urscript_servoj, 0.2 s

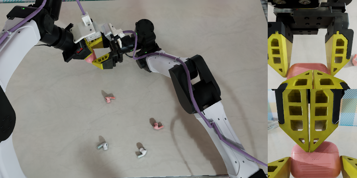R joints 28 162 118 58 -80 17, 442 120 95, -31 95 4, 95 32 -3, 60. L joints -12 118 102 -56 31 55, 434 126 125, 14 -56 -82, -95 -31 5, 0. Camera -10 -6 795, 42 -1 -91, -4 -100 -1
servoj([0.4961, 2.8285, 2.0664, 1.0193, -1.4020, 0.2935]) # right
rq_move(90) # right
servoj([-0.2104, 2.0586, 1.7747, -0.9817, 0.5444, 0.9556]) # left
rq_move(255) # left

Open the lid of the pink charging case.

servoj([0.4945, 2.8187, 2.0541, 1.0239, -1.3950, 0.2940]) # right
rq_move(129) # right
servoj([-0.1939, 2.0335, 1.7022, -0.8989, 0.5412, 0.9862]) # left
